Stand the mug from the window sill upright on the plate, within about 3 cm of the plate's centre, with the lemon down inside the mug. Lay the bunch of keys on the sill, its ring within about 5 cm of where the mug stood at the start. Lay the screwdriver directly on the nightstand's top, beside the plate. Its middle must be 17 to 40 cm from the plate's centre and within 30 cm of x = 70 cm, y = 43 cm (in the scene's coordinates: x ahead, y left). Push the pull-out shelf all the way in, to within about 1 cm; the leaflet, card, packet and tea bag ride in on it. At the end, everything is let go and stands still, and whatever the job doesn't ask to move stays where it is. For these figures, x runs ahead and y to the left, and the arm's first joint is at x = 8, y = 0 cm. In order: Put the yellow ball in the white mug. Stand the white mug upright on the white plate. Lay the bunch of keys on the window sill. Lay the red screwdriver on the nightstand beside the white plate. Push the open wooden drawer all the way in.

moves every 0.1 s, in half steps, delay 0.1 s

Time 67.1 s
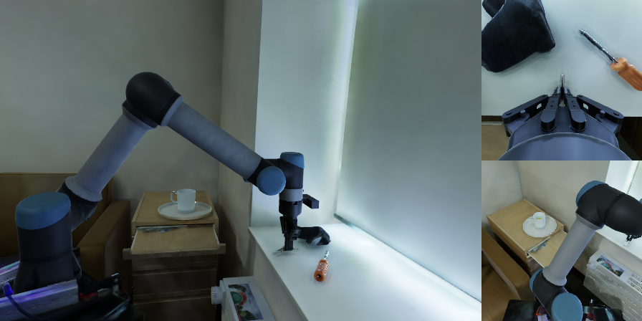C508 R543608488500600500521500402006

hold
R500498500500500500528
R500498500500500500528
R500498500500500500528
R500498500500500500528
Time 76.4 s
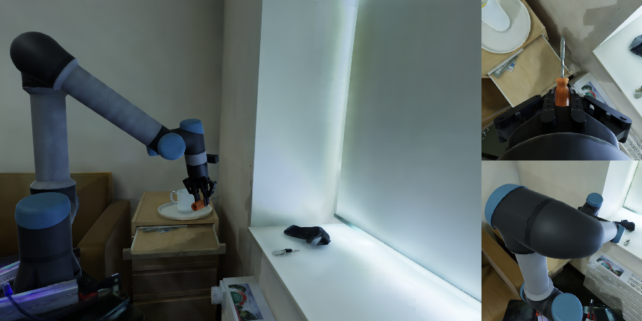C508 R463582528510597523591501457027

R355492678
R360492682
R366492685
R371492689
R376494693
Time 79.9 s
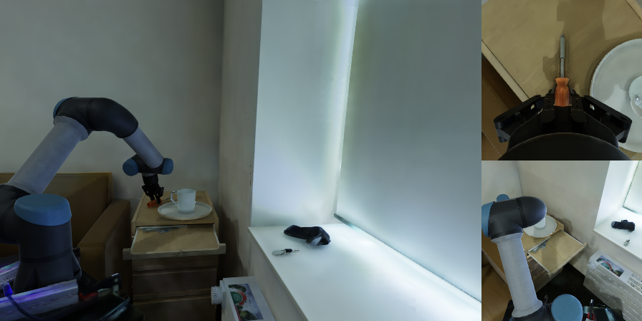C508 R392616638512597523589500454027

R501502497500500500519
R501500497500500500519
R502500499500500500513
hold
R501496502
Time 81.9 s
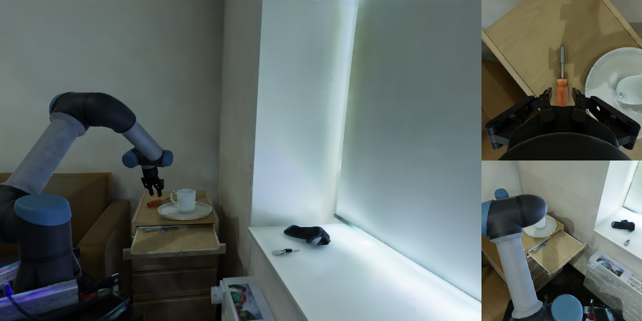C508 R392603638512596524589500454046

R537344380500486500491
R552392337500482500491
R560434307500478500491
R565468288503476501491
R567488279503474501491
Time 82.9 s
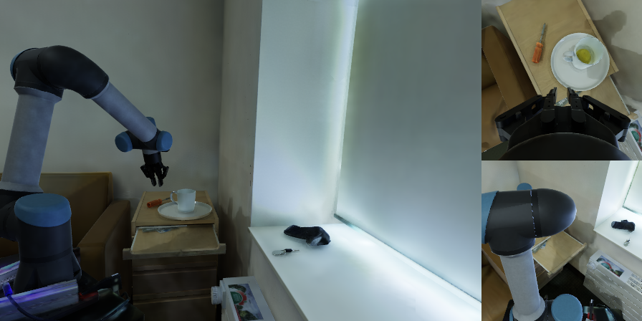C508 R408580588506595529597501476023

R568512272506466499492
R570526276506466499491
R572538279506466499492
R576560286504466500491
R578578294505466501491
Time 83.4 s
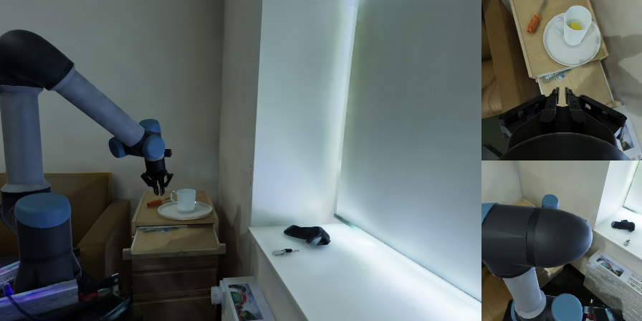C508 R420583554502594533600501494012

R579602307505468501491
R580622318505470501491
R578640331505472501494
R580652341505474501494
R575670360503476501500
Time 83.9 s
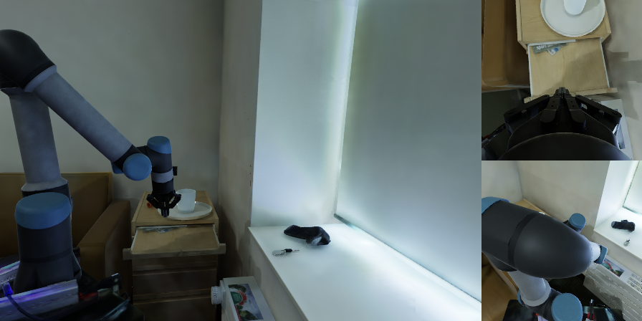C508 R433597526496593535599500511001

R568684378503480501500
R547680420503484501500
R526672457503490501499
R506630494501494502499
R494592522
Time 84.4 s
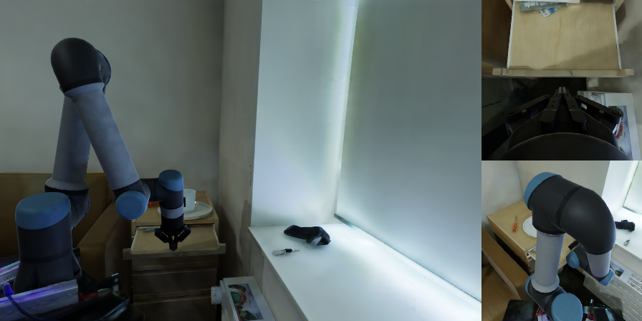C508 R443623510493593536598500520001

R489556525
R490532522
R492516514
R495510507
R495506503
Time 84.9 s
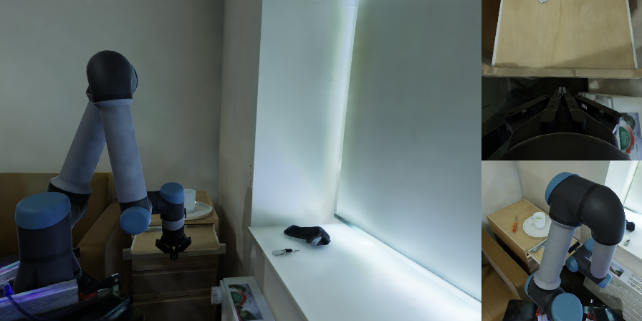C508 R442631513492593536598500521001

R497504502
R496504500
hold
hold
hold
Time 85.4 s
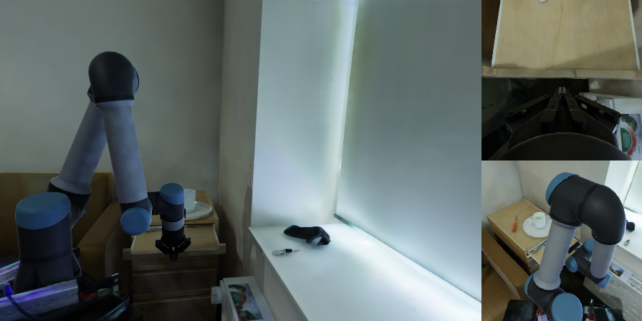C508 R442632514492593536598500521001

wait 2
R498498508
R497498515
R494498526503500501499
R493498536
R491500549
R488500560504500500499
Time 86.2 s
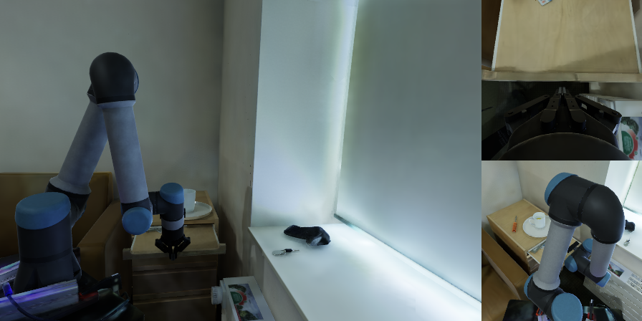C508 R441632516491593537598501521001

R483500583507500500499
R481498603510500501499
R476498622515500503499
R473498633516500504499
R472498640518500503499
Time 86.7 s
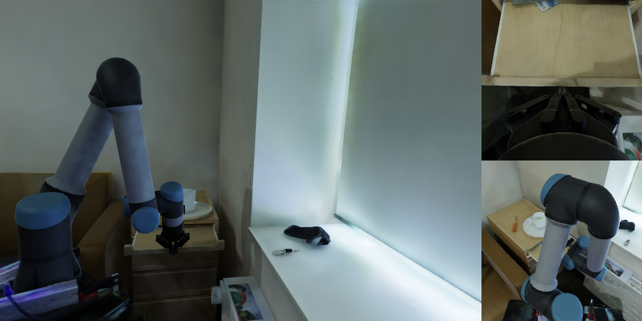C508 R438632528491591540598500521001

R470496644519500505499
R470496644521500504499
R468496645521498504499
R468496645518498503499
R469496647518498503499
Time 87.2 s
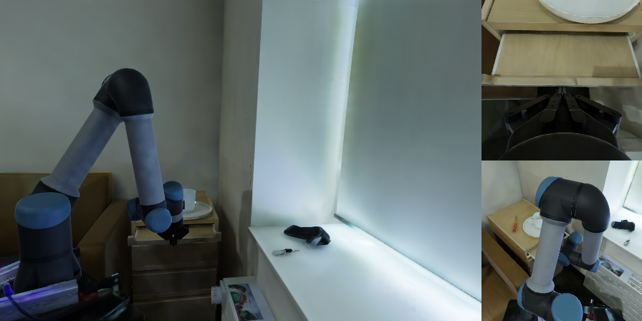C508 R434632549489587548598501521001

R470496637515500503499
R471496627513500502499
R478498602510500501499
R483498579507500500499
R487498558
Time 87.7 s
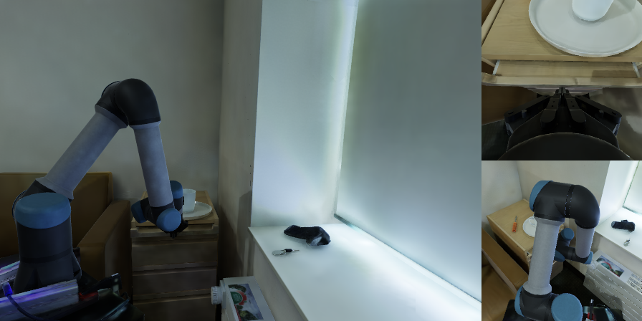C508 R430632568488583554598500521001

R492498542
R494498526
R497498518
R497498511
R500498507
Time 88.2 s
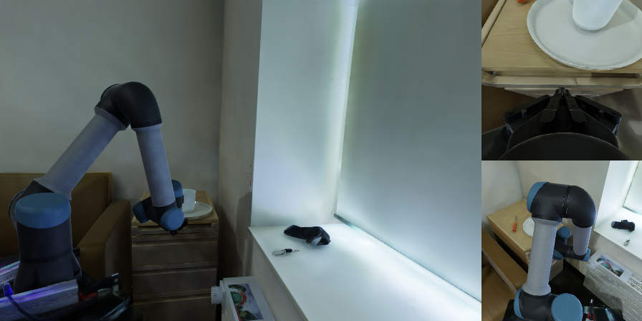C508 R429632573488582555598500521001

R499498505
R500498504
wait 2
R503494489
R505488476
R509476456501500502514
R513464437501500502511
R517452428501500502527
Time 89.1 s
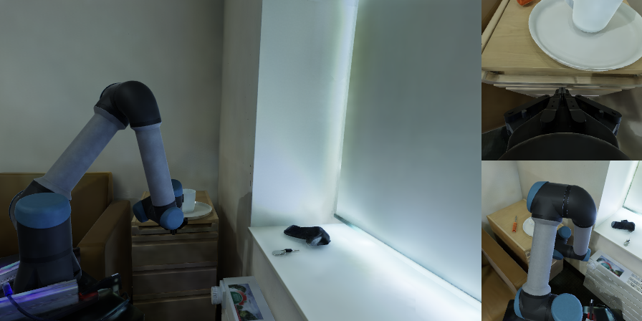C508 R429630572488582556598500522001

R516444424500500500527
R516434427498500501531
R514428432498500501531
R511422438498502501534
R511418443498502501532
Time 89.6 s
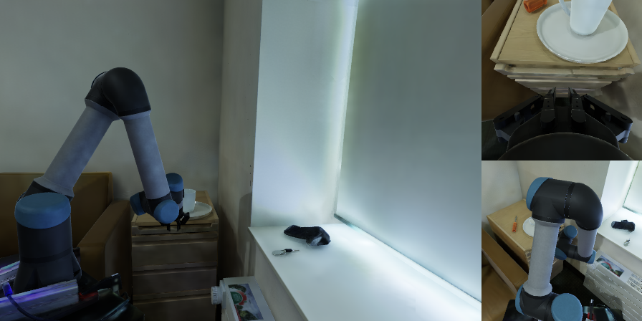C508 R431622563487582556598500522035

R509416447498502501535
R509414447498502501532
R507424452498500501528
R506434458498500501525
R503454468498500501511
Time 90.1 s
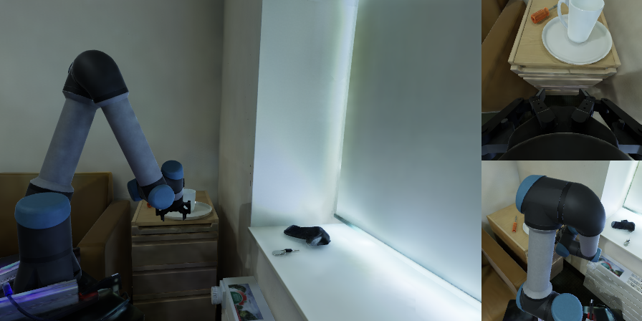C508 R433608555488582556598500522076

R501472478498500501509
R501486486
R498494489
R499500491
R498500492
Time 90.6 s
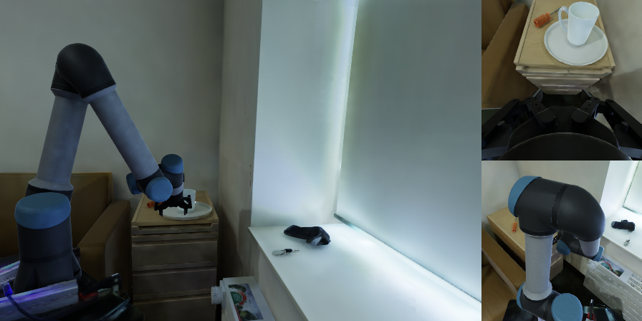C508 R434604553488582556598500522085

R499502494
R500502496
hold
hold
hold
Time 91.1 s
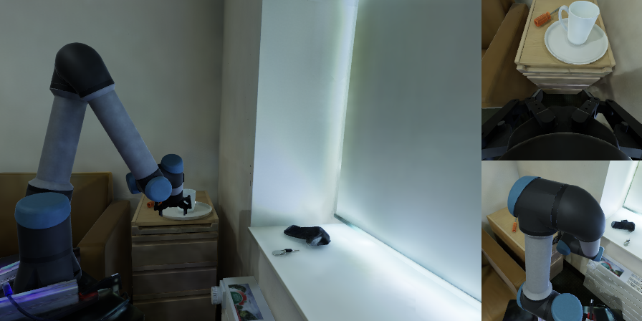C508 R433604552487582556598500522085

hold
hold
hold
hold
hold
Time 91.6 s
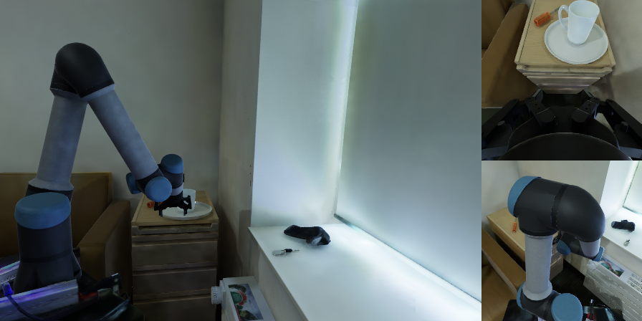C508 R433604552487582555598500522085

hold
hold
hold
hold
hold
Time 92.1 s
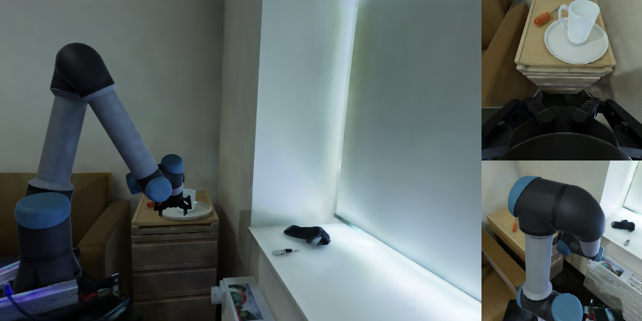C508 R433604552487582555598501522085

done
